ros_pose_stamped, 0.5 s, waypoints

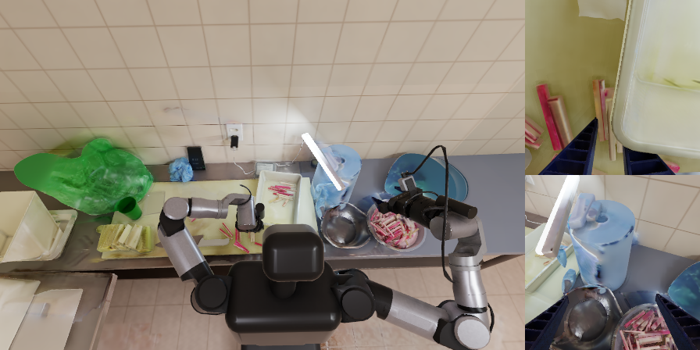R 341 -413 328, 76 31 -58, 38 -92 0, 103. L 319 110 32, 14 -1 -99, -5 -100 0, 28. Camera -128 36 1230, 53 1 -85, -3 -100 -3
right_pose: {position: {x: 0.3406, y: -0.4126, z: 0.3276}, orientation: {x: -0.871, y: -0.174, z: -0.452, w: 0.089}}
right_gripper: {position: 0.1034}
left_pose: {position: {x: 0.3186, y: 0.1101, z: 0.0321}, orientation: {x: 0.997, y: -0.027, z: 0.068, w: 0.003}}
left_gripper: {position: 0.0282}

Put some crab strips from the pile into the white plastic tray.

left_pose: {position: {x: 0.3038, y: 0.1155, z: 0.0521}, orientation: {x: 0.997, y: -0.027, z: 0.070, w: 0.003}}
left_gripper: {position: 0.0260}
